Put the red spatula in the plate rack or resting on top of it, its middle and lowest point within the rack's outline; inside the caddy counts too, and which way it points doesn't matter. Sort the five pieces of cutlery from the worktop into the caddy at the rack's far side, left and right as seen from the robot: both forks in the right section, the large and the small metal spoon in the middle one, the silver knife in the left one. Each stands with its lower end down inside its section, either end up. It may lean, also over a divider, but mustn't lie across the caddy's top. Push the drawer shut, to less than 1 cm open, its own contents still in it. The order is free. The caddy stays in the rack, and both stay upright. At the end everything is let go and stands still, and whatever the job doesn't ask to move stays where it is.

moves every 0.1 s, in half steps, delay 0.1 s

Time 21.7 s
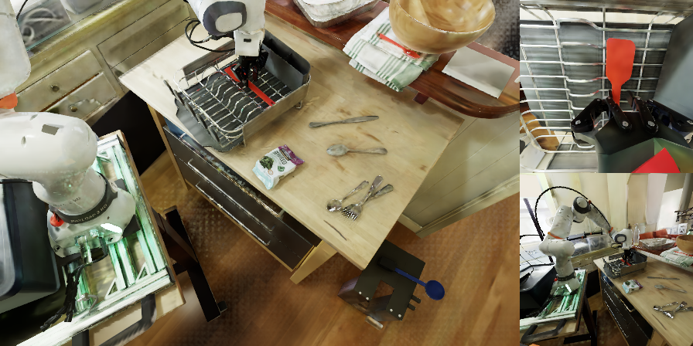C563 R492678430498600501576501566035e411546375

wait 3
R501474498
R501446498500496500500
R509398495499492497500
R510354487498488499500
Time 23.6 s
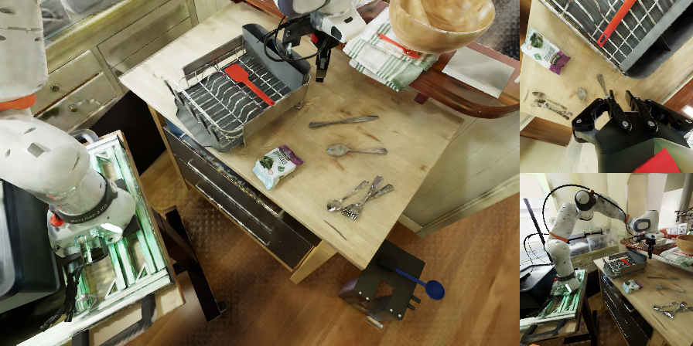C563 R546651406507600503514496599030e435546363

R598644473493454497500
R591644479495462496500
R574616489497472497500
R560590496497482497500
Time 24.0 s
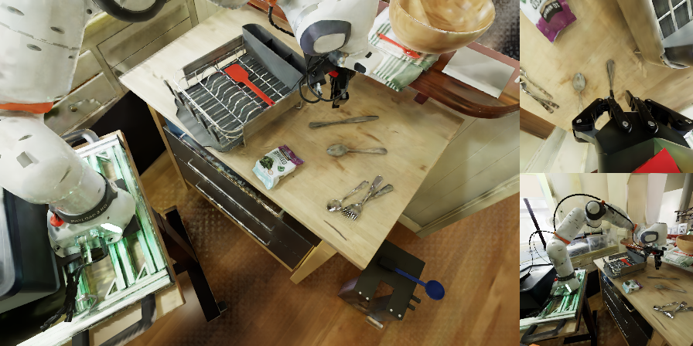C563 R559672400507600501492499600030e449560364

R540548503499488497500
R524520510499494497500
R514502512
R506494511
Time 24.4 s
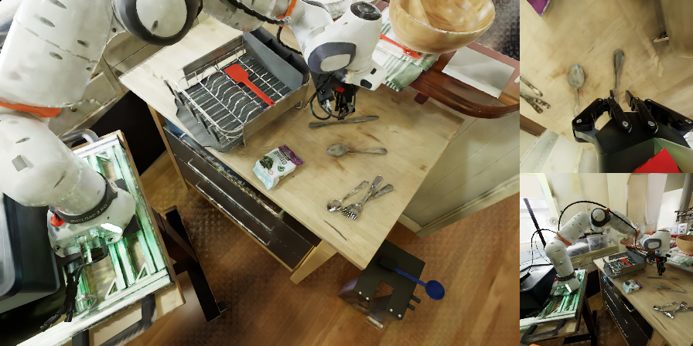C563 R565681398508600501486500599030e454569364

R503496508
hold
hold
hold
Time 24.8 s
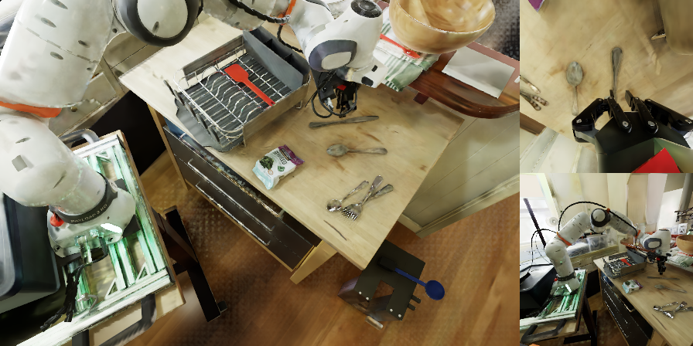C563 R566680400509600501486500599030e454569364

hold
hold
hold
hold
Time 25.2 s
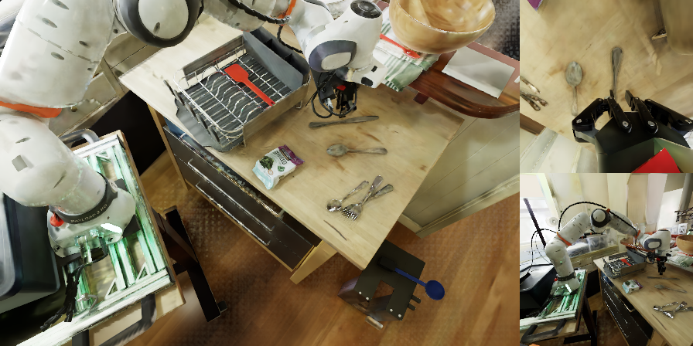C563 R566681400509600501485500599030e455570364

hold
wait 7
R500516494
R499534491500498500500
R499552491
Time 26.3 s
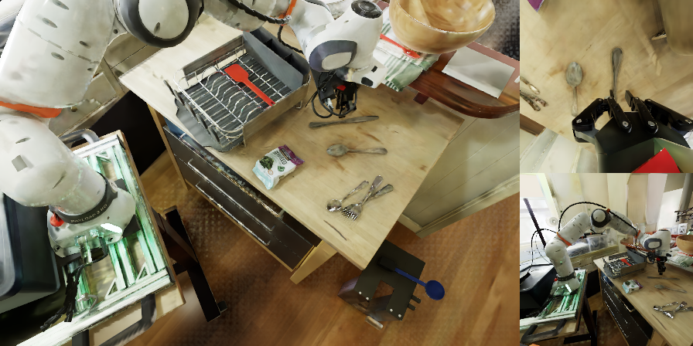C563 R565681400508600501486500599030e455570364

R500562496
R504558500
R510550506
R512534507504498495500
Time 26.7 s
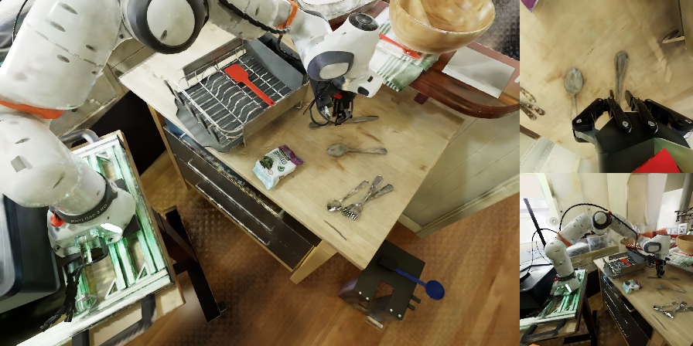C563 R564688398506600500486501599030e456573364

R513524510504498495500
R513512510504498495500
R513508510504498495500
R511504509504498495500
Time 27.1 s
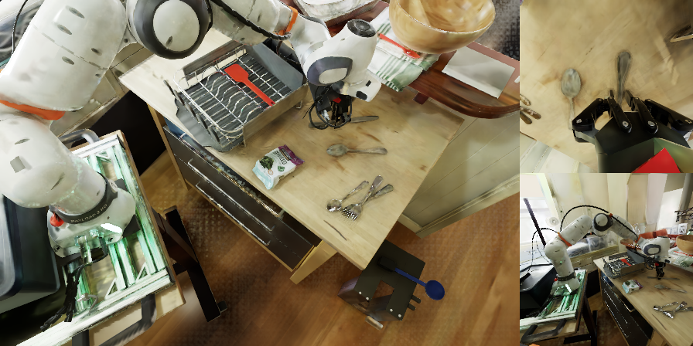C563 R564692398506600499485502599030e457575365

R510506508504498495500
R510506508504498495500
R510506508504498495500
R508506507504498495470
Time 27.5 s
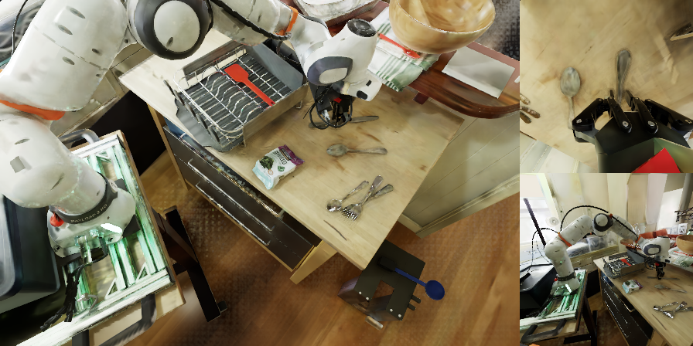C563 R565692398507600500485501599030e457576365

R505504504503500497470
R503502503503500499472
R500500500500500500482
R498500499500500500488
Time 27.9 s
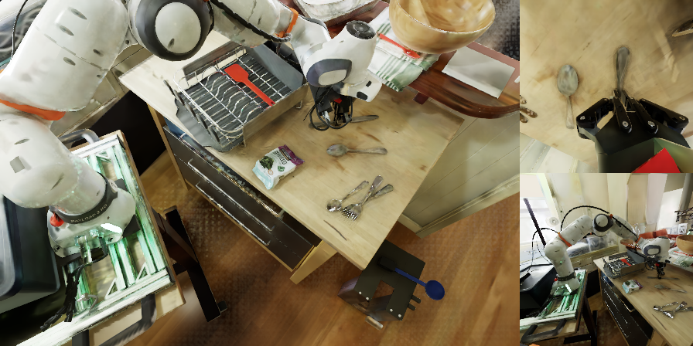C563 R566692399508600501485500599012e457576364

R498500499500500500488
R498500499500500500488
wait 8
R496474494
R494446489
R489394478
R483348467
R464312472502506505490
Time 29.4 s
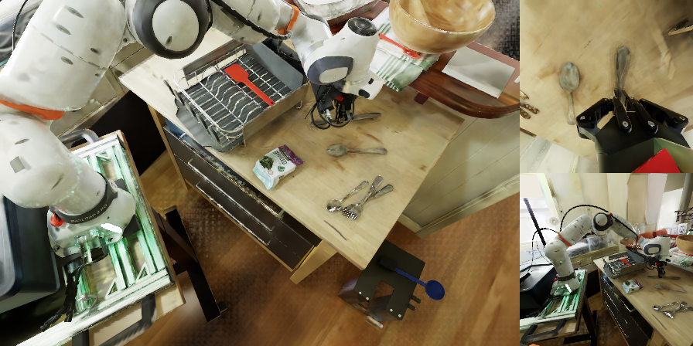C563 R567687399510599502485499599012e456573364

R439298479504512512490
R405310511510524523490
R384330535516536530490
R371352557520546534490
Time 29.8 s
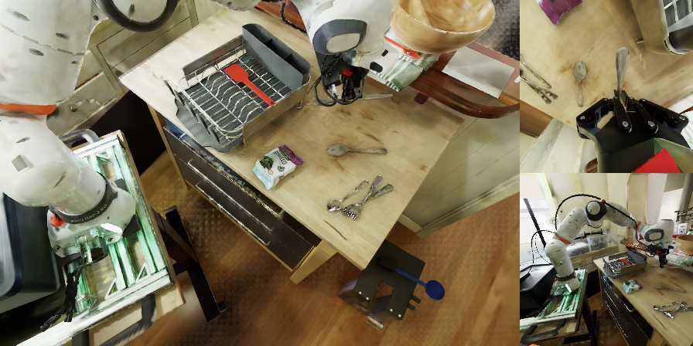C563 R563661400507599508490493599012e451558360

R367368571523554538490
R365378581525556540490
R367380588523556544490
R371382594520554545490
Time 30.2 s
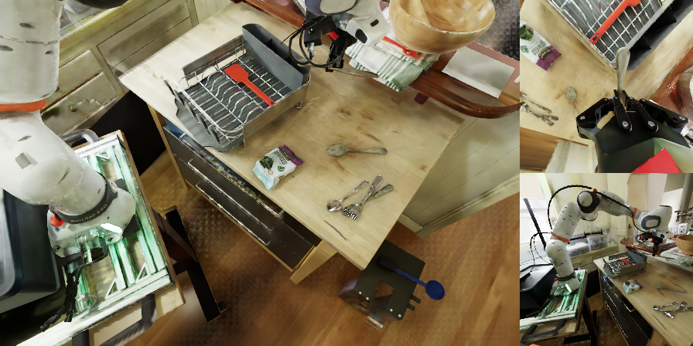C563 R548642413494598521515480597012e443547357

R375384600519552549490
R379388606517548553490
R384390608515546554490
R388398614512542555490
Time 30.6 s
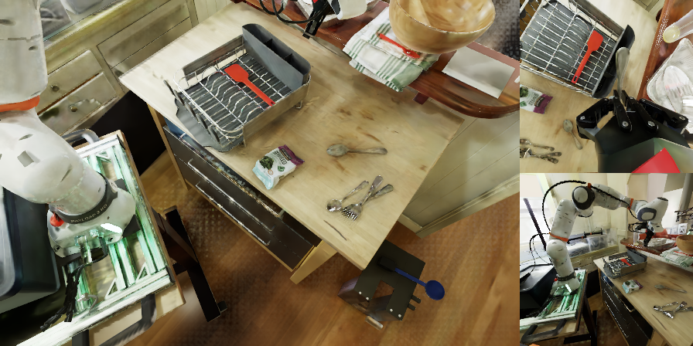C563 R531627430480591536542475587012e438541355

R391406618510540556490
R387426622508534553490
R382442625505532552490
R376472622501526546490
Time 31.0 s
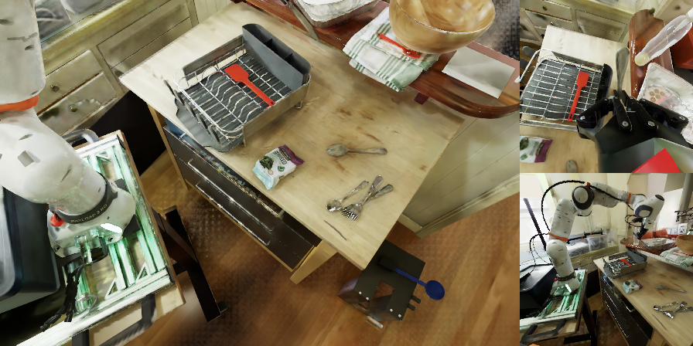C563 R515616450466580549563481575012e436540355

R371494620499520540490
R376516613496516535490
R385532606496516531490
R412534583495514524490
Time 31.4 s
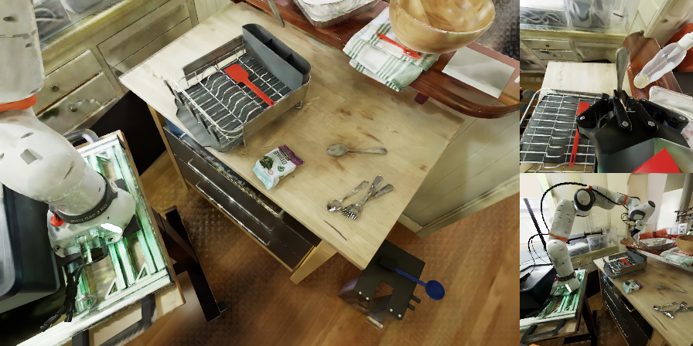C563 R496614469456572554571491570012e434541359

R434528561494512519490
R466512531495510513490
R487500512494508508490
R498494499495508507490
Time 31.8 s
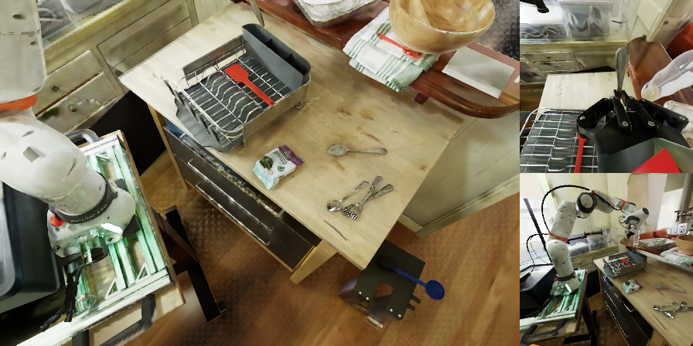C563 R485620479452568555573497568012e432543363

R502490496495506507490
R502490496496506505490
R502492496496506505490
R500492496496504505490
